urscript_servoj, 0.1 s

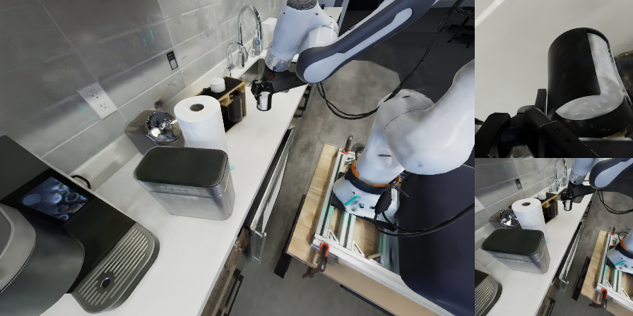R joints 16 -27 -32 -153 -44 148 53, 463 -135 159, 35 -23 -91, 57 82 1, 68. Camera 189 489 539, 38 -52 -76, -85 -51 -8
servoj([0.2867, -0.4761, -0.5561, -2.6636, -0.7598, 2.5803, 0.9250])
rq_move(50)

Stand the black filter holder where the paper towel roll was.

servoj([0.2511, -0.3708, -0.5768, -2.6888, -0.8304, 2.7071, 0.9966])
rq_move(170)
